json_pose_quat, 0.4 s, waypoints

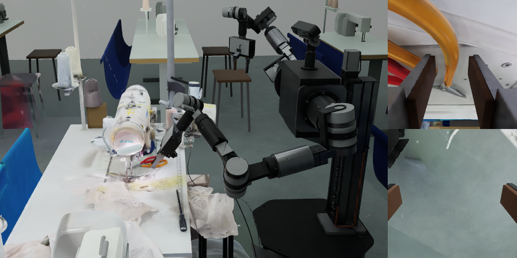R 290 -504 210, 1 -2 -100, 66 -75 2, 74. L 732 246 20, 57 -3 -82, 6 100 0, 24. Base. Head 16 36. Camera 663 1980 830, -5 -93 -36, -100 5 0
{"right": {"position": [0.290, -0.504, 0.210], "rotation": [0.008, 0.935, 0.354, 0.001], "gripper": 0.074}, "left": {"position": [0.732, 0.246, 0.020], "rotation": [0.299, 0.029, 0.954, -0.008], "gripper": 0.024}, "base": [0.000, 0.000, 0.000], "head": [0.278, 0.620]}

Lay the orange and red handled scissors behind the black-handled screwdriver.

{"right": {"position": [0.289, -0.504, 0.210]}, "left": {"position": [0.733, 0.246, 0.018], "rotation": [0.301, 0.025, 0.953, -0.007], "gripper": 0.023}, "head": [0.277, 0.621]}
